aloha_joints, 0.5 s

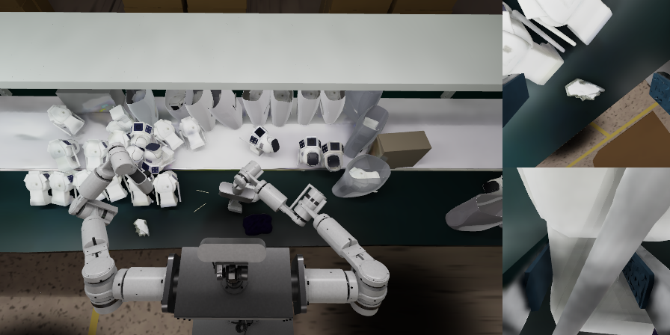R joints -32 115 42 -36 28 82 59, 446 42 59, 14 13 -98, -19 -97 -15, 43. L joints -145 -60 132 -107 -69 123 -16, 412 421 245, -4 -2 -100, -66 -75 4, 94. Camera -108 -45 1406, 48 0 -88, 1 -100 0
[-2.533, -1.044, 2.305, -1.867, -1.196, 2.150, -0.287, 1.00, -0.550, 2.006, 0.732, -0.632, 0.492, 1.432, 1.031, 0.46]

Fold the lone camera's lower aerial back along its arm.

[-2.545, -1.026, 2.334, -1.865, -1.212, 2.121, -0.290, 0.57, -0.580, 1.901, 0.649, -0.973, 0.533, 1.537, 1.094, 0.19]
